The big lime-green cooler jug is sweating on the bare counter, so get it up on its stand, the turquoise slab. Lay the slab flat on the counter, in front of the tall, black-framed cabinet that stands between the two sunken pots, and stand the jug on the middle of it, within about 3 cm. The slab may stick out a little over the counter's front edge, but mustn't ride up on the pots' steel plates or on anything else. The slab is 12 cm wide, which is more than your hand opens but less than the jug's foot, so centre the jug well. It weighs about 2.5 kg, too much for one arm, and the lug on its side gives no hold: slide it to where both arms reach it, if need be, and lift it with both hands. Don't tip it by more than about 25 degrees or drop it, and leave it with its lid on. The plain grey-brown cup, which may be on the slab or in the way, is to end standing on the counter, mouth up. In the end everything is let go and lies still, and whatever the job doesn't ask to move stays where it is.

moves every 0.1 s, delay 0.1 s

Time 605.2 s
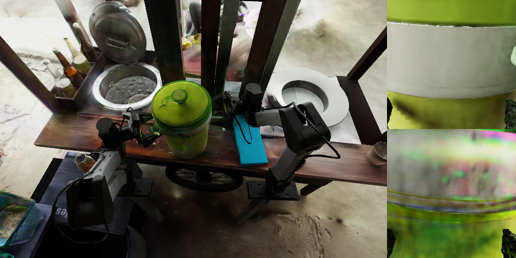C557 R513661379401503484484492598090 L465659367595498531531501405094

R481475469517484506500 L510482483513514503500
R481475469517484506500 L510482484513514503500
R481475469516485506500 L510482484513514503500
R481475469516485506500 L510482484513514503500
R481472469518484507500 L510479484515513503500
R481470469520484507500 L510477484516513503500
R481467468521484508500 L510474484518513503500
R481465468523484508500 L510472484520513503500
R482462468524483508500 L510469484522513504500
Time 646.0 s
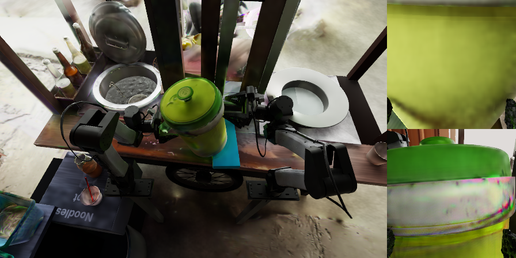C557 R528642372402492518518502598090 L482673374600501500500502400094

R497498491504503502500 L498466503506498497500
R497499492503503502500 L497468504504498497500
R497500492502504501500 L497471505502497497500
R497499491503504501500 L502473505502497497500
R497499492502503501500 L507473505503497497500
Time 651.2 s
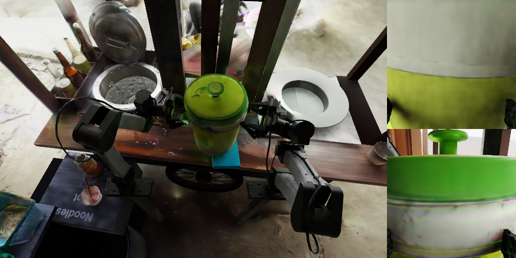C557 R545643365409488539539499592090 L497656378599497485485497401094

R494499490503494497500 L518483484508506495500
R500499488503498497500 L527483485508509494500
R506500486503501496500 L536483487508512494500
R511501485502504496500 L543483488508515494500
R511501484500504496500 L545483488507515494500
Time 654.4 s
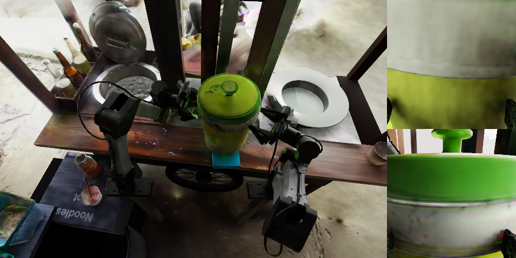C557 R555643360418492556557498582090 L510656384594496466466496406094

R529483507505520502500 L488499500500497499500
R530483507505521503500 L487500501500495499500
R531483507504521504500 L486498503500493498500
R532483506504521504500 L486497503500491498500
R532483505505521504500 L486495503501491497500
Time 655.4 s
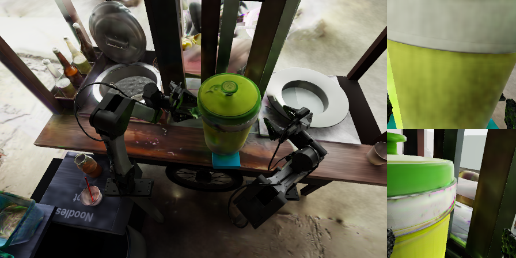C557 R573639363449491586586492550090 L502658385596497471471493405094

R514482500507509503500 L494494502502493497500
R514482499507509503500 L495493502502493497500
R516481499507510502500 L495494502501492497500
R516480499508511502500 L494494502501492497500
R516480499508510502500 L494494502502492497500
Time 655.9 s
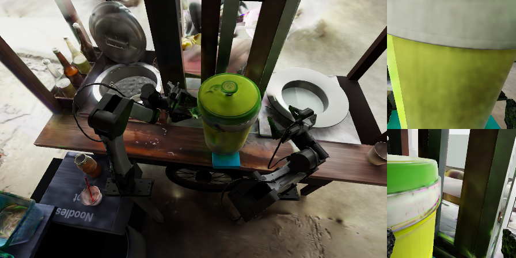C557 R576639363457491590590492542090 L500658385596497473472493404094

R514480498508509502500 L495493503502492497500
R511480498508507502500 L497493503502493497500
R508480498508505501500 L498494502502493497500
R507480499508504501500 L499494503501493497500
R507480499508504501500 L499494502501493497500
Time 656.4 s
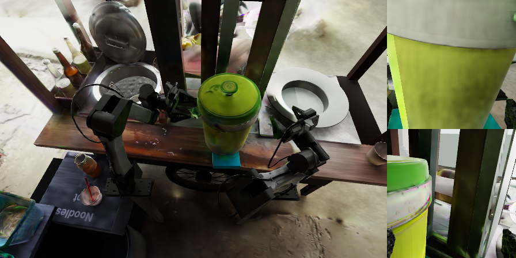C557 R578638363461491592592492538090 L499658385596497474474493404094

R507482499508504501500 L499494503501493497500
R506486499507503502500 L499494504502494498500
R504491499505502502500 L500494505501495498500
R503495499503501501500 L500497504500496499500
R502497499 L501501503
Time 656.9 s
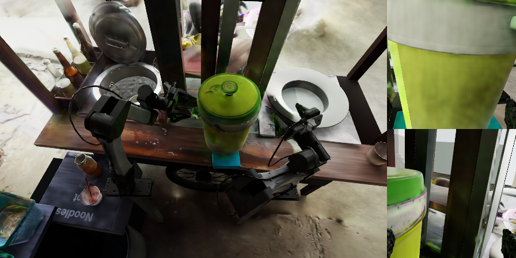C557 R579634363464484592593490534090 L499656385598495479478496402094

L501502501
hold
R501502500
R501502500
R501502500
R501502500
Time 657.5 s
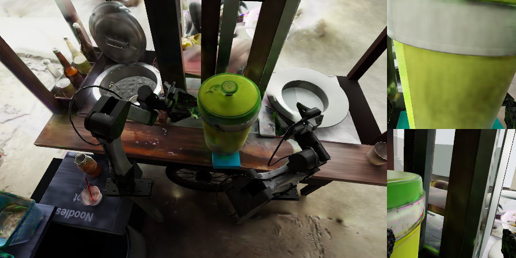C557 R579633363465483592594490534090 L499656386598495480480496402094

R501502500
R501502500
R501502499
R501502499
R501502499
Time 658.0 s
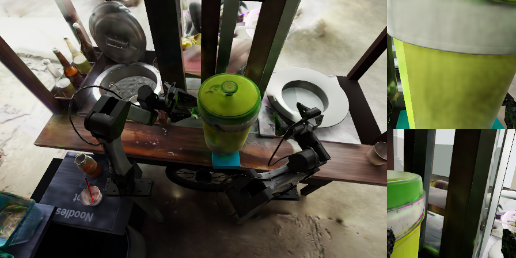C557 R579633363465483592594489534090 L499657386598495480480495402094

R501502499
R501502499
hold
hold
hold
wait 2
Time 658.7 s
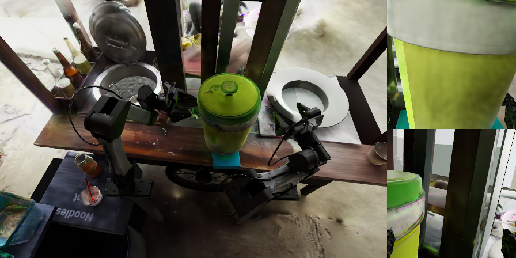C557 R580633363465483592594490534090 L499657386598495480480495402094

hold
hold
hold
hold
hold
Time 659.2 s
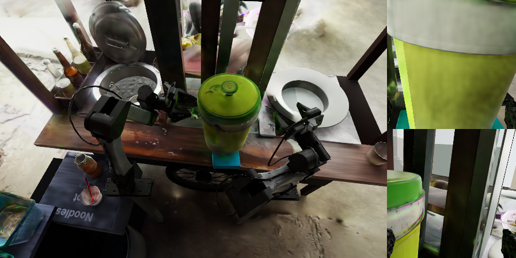C557 R580633363465484592594490534090 L499657386598495480480495402094

hold
hold
hold
hold
hold
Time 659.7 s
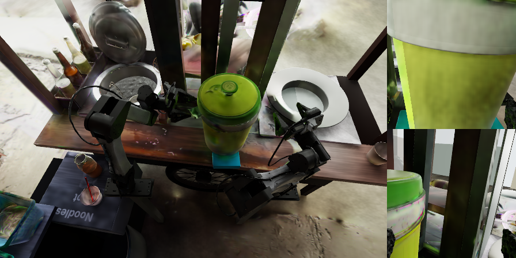C557 R580633363465484592594490534090 L499657386598495480480495402094

done
